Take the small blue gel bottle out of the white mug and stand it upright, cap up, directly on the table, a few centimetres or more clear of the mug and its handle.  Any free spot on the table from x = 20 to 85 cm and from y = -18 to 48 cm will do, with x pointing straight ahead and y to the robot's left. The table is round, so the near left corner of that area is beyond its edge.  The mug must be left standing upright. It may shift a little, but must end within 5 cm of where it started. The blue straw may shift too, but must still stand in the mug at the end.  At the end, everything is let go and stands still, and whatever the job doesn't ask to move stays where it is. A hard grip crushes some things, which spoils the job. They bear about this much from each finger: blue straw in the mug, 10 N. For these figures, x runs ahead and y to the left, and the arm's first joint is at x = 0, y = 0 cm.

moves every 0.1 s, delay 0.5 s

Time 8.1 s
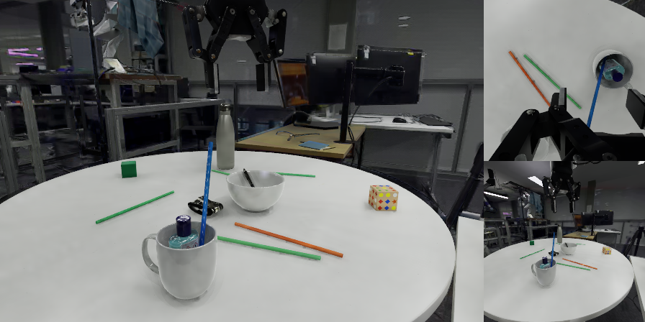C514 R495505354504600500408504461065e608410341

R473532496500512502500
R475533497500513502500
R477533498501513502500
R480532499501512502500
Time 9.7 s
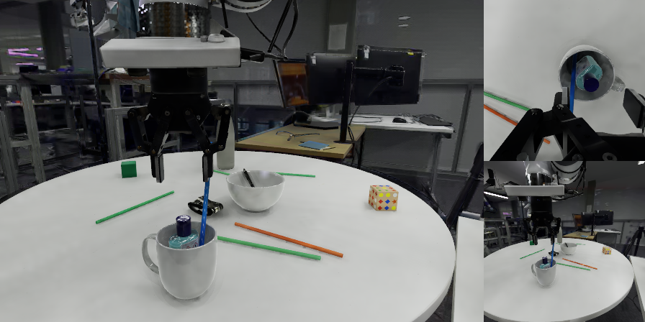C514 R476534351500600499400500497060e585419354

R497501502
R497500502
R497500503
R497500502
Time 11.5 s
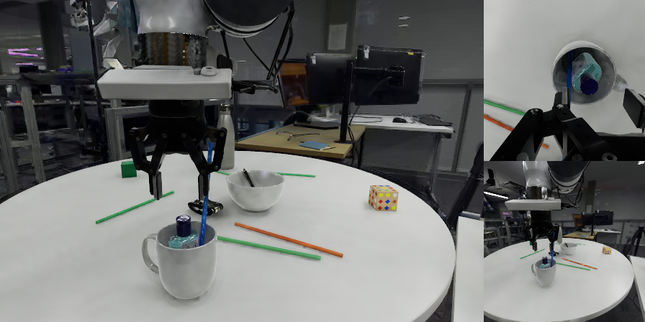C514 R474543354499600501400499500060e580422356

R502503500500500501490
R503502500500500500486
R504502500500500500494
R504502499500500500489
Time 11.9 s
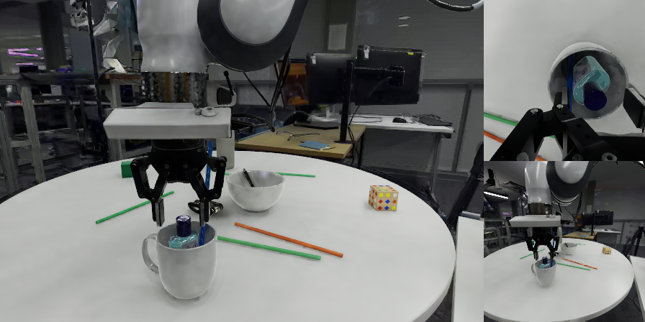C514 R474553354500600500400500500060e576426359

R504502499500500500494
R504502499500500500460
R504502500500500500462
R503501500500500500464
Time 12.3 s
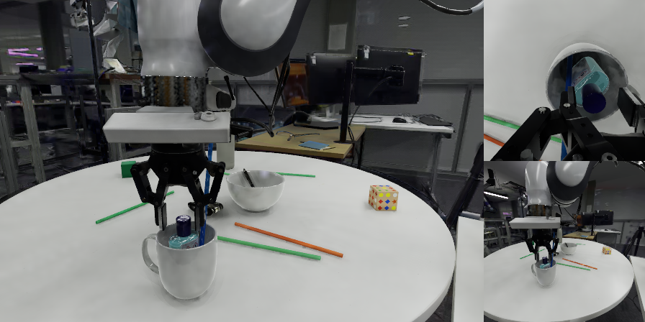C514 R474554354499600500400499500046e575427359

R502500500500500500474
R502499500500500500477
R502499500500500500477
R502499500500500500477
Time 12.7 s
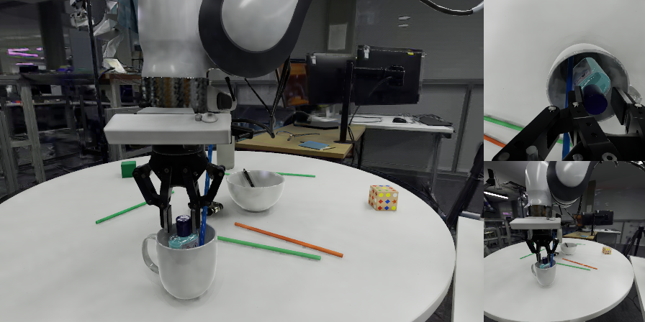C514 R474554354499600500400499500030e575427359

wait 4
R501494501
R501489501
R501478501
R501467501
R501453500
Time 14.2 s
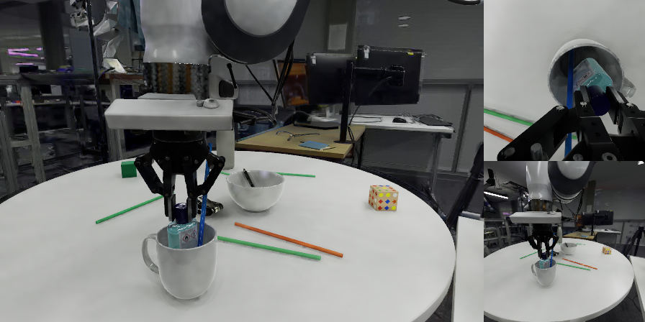C514 R474548355498600502400498501023e578424357

R500478495496498498490
R499489495496497498490
R499493495496497498490
R498494495496497498490
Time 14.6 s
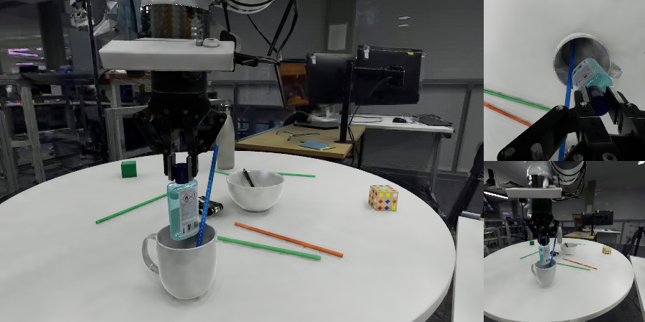C514 R475532355498600503400498502023e585419353

R498494495496498498490
R497494495497498499490
R496495497
R497498498
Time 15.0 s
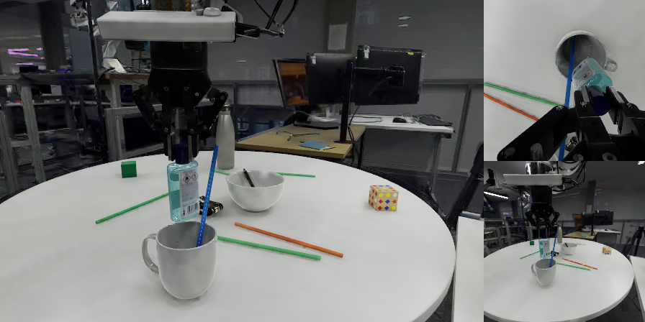C514 R475526355498600504400497503023e588417352

R498500499
R499502500
R499503500
R499502500
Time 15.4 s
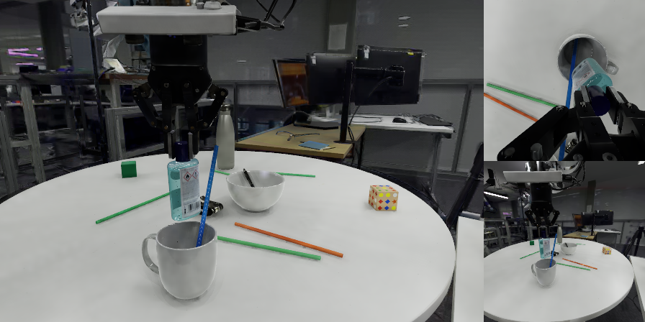C514 R475525354499600501400499501023e588417352

hold
hold
hold
hold
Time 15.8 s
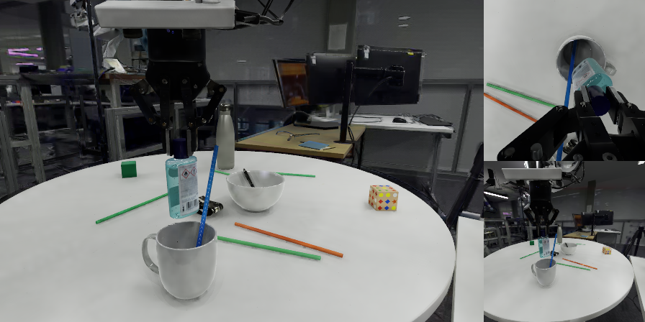C514 R475524354499600501400499500023e588417352

hold
R510500496
R519500492
R533501486
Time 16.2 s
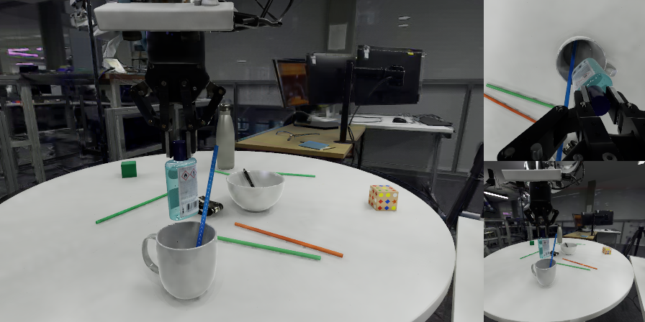C514 R475525354499600500400499500023e588417352

R545501483
R552499483
R555499484502500502490
R557501486503500502490
R558503487503500503490
R545503492503500503490
R543509493503501504490
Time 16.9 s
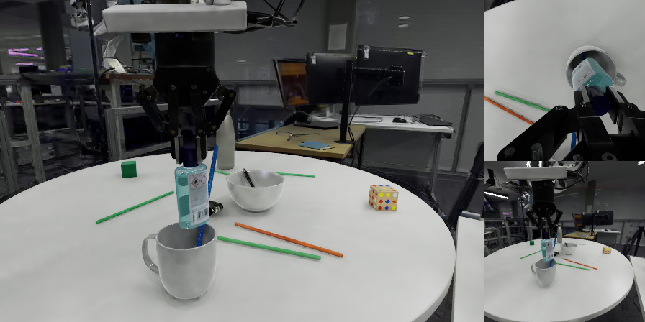C514 R481526349501600498400501500023e591416350

R541516492503501504490
R544522489502500504490
R535518492502500503490
R530523495503500503490
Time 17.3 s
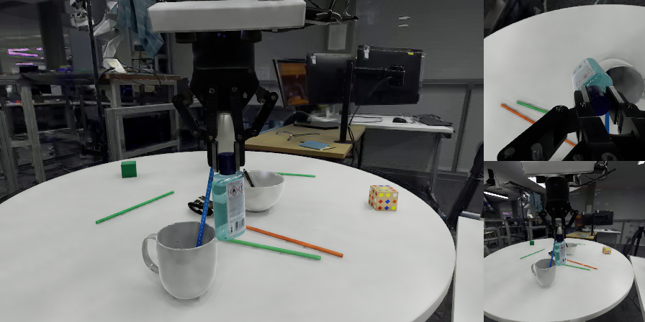C514 R494527343502600498400502500023e600412344

R524529497503500503490
R522537497502501503490
R518545497502501503490
R514550497501501503490
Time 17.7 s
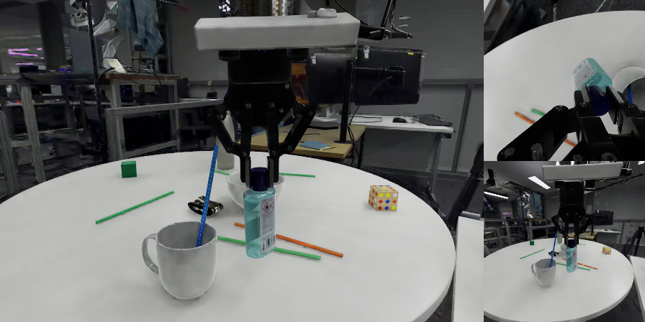C514 R504532340502600498400502500023e607410339

R508539499502501502490
R504533500
R501527501502502502490
R499520502502502502490
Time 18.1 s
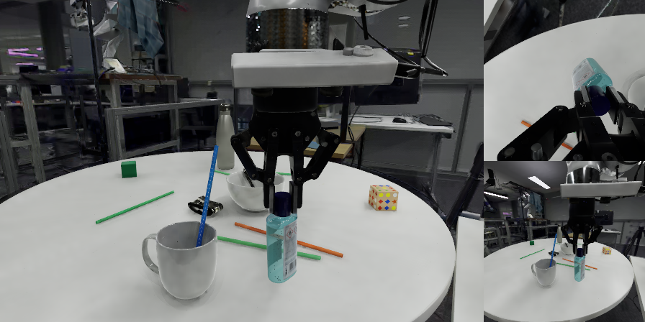C514 R511540338501600499400501499023e608410338

R500516502502502502490
R501511503502501502490
R500508504502501502490
R500505505502501503533
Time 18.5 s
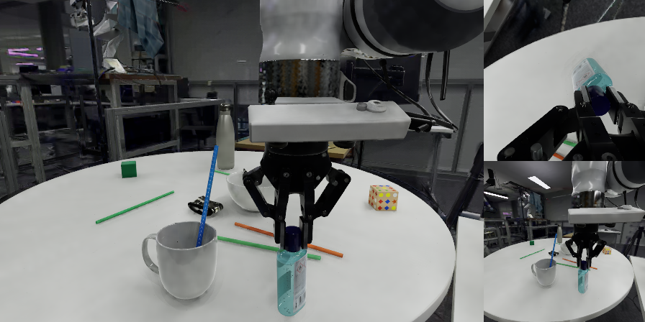C514 R514551337501600499400501499023e603411341

R500504505502501503533
R501503505502501502533
R502503505502501502525
R503503504502501501517
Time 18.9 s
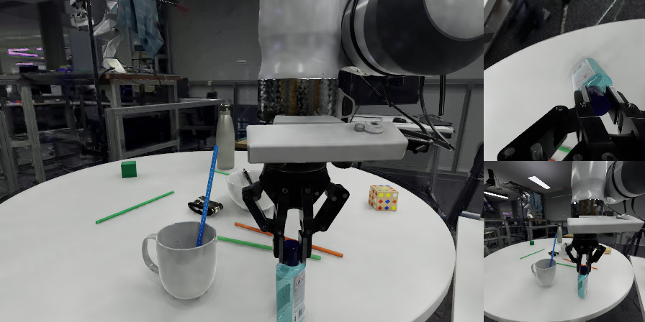C514 R513555336501600499400501499023e599412343

R503503503501501501508
R502502501
hold
hold
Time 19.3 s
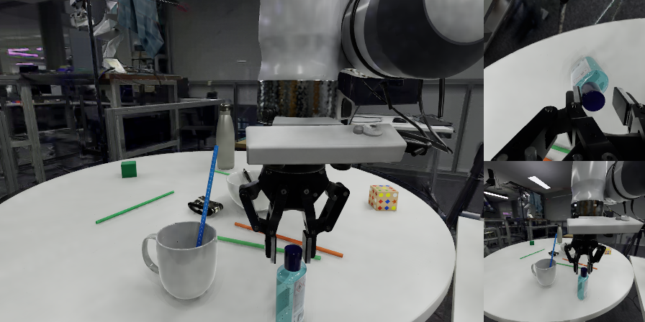C514 R513555337500600499400500499043e599412344

hold
hold
hold
hold
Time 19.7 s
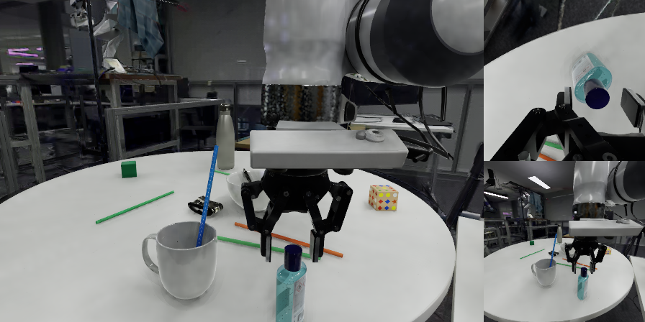C514 R514556338499600500400499500055e599412344

R500488500500500500514
R500478500500500500514
R500458500500500500525
R501441499500500499517
R503436499500499499517
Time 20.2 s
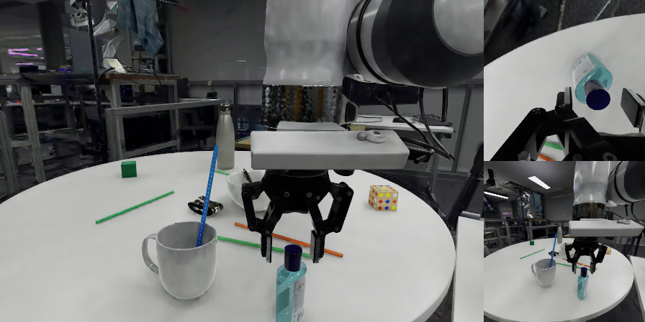C514 R514556338499600500400499500055e599412344

R504438498500498499512
R507457497
R507475497499498499500
R507489497498498498500
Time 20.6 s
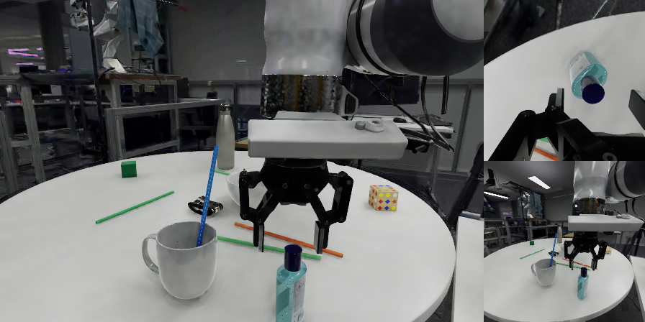C514 R513552338498600500400498502073e602411342

R507497497497498497500
R507499497497498497500
R506499496497498497500
R504498497497498498500
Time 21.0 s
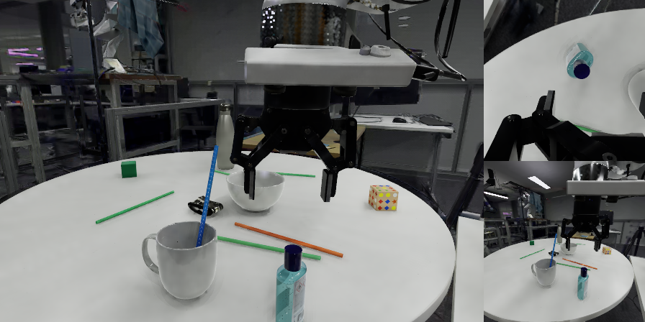C514 R512536338497600503400497502087e614409335

R502498498
R500497499
R499497500
R499497500
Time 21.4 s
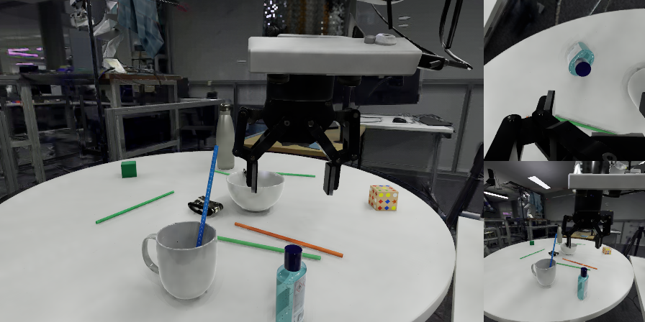C514 R513535338498600502400498502087e616409334

hold
hold
hold
hold
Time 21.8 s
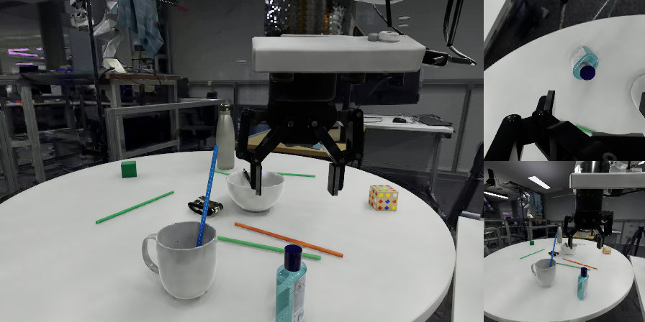C514 R514535337499600500400499500087e616409334

hold
hold
hold
hold
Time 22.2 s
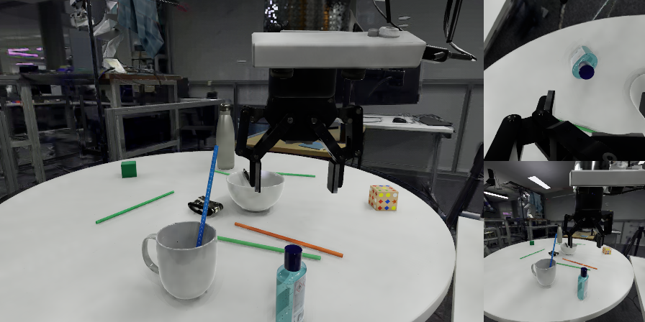C514 R514534337499600500400499500087e616409334

hold
hold
hold
hold
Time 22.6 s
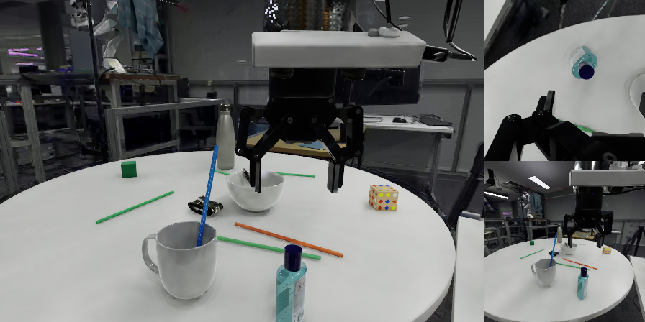C514 R514534337499600500400499500087e616409334

hold
hold
hold
hold
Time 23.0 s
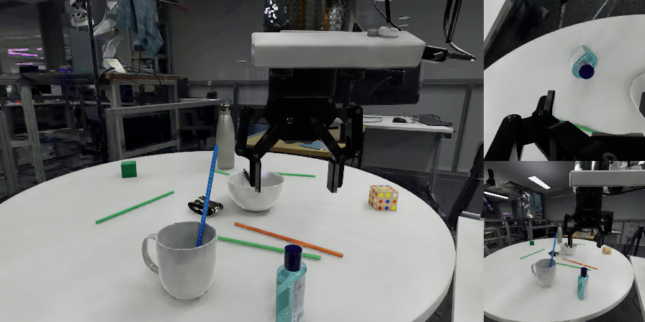C514 R514534338499600500400499500087e616409334

done
